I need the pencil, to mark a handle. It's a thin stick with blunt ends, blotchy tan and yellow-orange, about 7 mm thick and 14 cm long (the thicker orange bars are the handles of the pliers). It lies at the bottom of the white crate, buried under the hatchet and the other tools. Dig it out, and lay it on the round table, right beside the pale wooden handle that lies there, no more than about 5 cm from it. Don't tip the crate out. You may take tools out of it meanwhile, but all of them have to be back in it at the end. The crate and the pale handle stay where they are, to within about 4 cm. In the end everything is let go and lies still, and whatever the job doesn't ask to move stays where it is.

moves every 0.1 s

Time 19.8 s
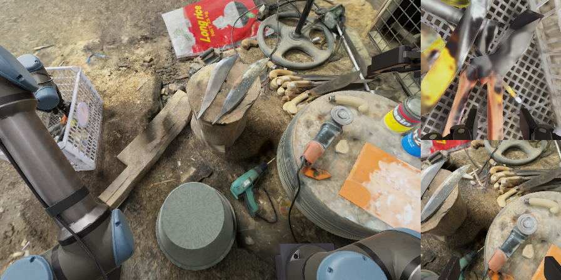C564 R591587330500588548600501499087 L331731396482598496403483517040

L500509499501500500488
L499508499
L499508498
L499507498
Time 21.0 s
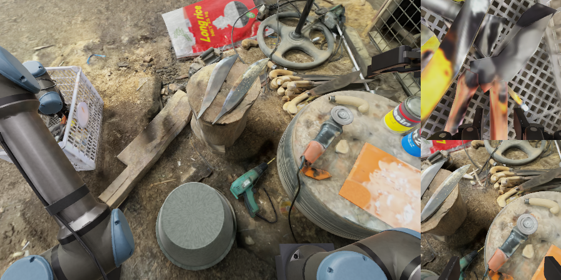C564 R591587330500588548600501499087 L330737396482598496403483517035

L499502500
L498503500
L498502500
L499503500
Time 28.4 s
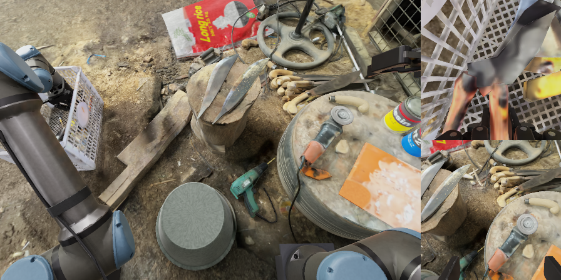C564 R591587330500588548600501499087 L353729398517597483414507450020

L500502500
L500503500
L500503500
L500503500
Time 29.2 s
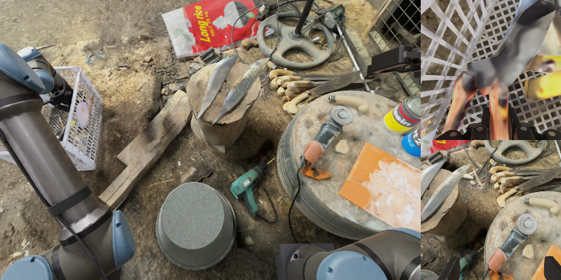C564 R591587330500588548600501499087 L353731399517597483414507450020

L500503500
L500503500
L500503500
L500503500
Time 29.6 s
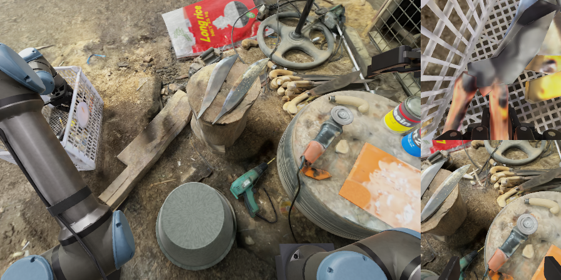C564 R591587330500588548600501499087 L353732398517597483414507450020

L500503500
L500503500
L500503500
L500503500
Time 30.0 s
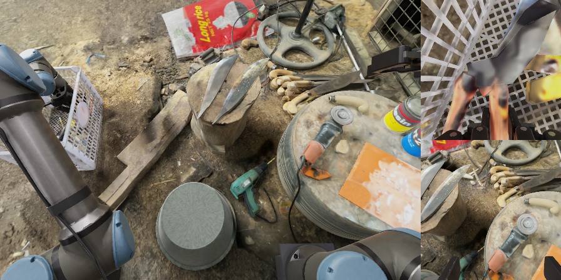C564 R591587330500588548600501499087 L353733398517597483414507450020

L500503500
L500503500
L500503500
L499502500
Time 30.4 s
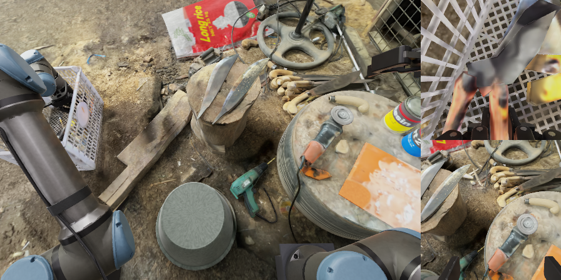C564 R591587330500588548600501499087 L353734398517597483414507450020

L499502501
L499503501
L500503500
L500503500
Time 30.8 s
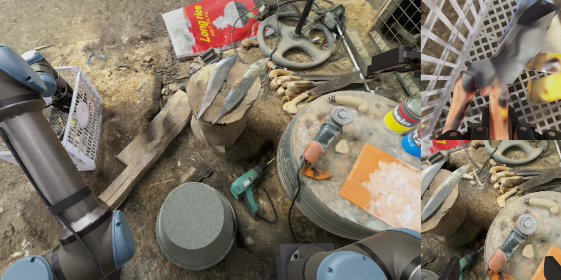C564 R591587330500588548600501499087 L353735398517597483414507450020

L500503500
L500504500
L500503500
L500502500
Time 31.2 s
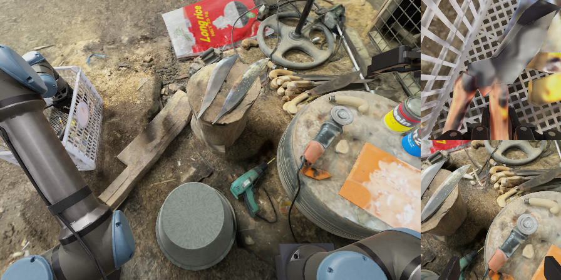C564 R591587330500588548600501499087 L353736399517597483414507450020

L500502500
L500503500
L500504500
L500503500
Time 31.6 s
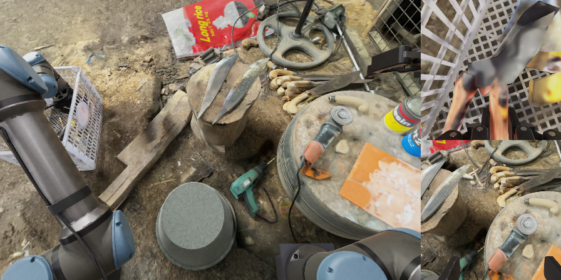C564 R591587330500588548600501499087 L353737398517597483414507450020

L500503500
L500503500
L500504500
L500504500
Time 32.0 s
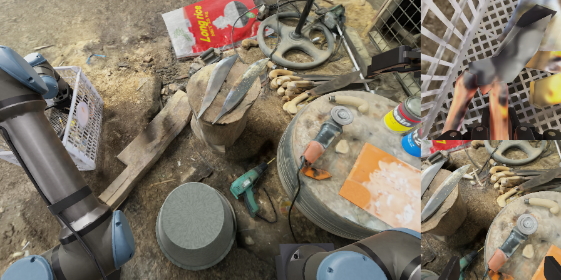C564 R591587330500588548600501499087 L353738398517597483414507450020

L500503500
L500500500
hold
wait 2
L500500500500500500514
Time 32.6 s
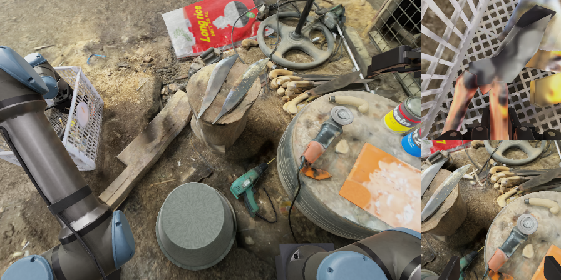C564 R591587330500588548600501499087 L353738399517597484414507450020

L500500500500500500513
L500500500500500500513
L500500500500500500509
hold
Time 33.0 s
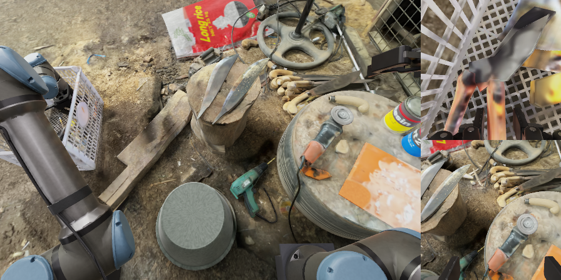C564 R591587330500588548600501499087 L353738399517597484414507450033

hold
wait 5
L498488502
L495475504
L483458501504499505494
